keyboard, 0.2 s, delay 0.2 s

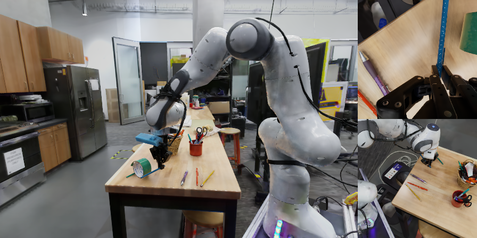R -92 393 809, -1 100 -2, -78 1 63, 10. Camera 440, 0 19 98, 100 1 0

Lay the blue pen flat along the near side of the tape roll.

> a4 f4 w3 x10
